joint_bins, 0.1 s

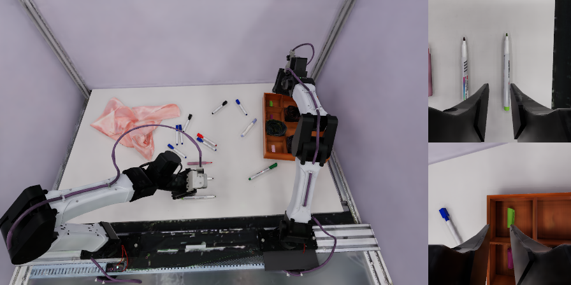R joints -8 132 118 -25 -8 9, 614 -357 129, 78 4 -63, -13 -97 -22, 26. L joints -51 77 40 -12 21 32, 172 21 79, 10 -71 -70, -99 -2 -12, 26. Camera -126 -48 864, 54 -2 -84, -4 -100 0

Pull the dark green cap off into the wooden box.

130 119 116 133 133 132 76 128 128 128 128 128 128 78
